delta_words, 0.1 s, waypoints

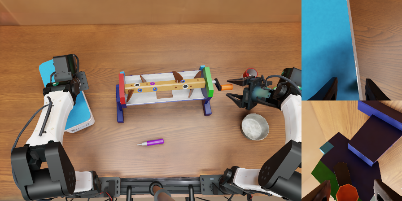R 294 731 308, -67 57 48, 6 68 -73, 51. L -291 778 357, -23 83 50, 96 9 28, 31. Camera 917, 1 94 33, 100 -1 0

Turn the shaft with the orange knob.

R left 2 up 3 tipaway 1 ccw 1 close 1 L up 3 away 2 tipaway 1 close 1
